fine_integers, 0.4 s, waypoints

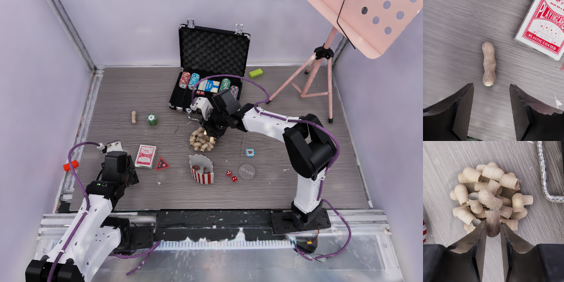R 359 -22 78, 32 58 -75, 87 -49 0, 18. L 212 297 63, 63 16 -76, 23 -97 -1, 44. Camera -154 18 955, 47 -4 -88, -10 -99 0
35880,-2177,7753,-22740,-13353,-8626,1781,21174,29704,6250,-28450,-3215,-10516,4412

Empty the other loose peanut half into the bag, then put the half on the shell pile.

36035,-2282,7099,-22931,-13231,-8541,1518,21183,29704,6253,-28445,-3224,-10545,4438
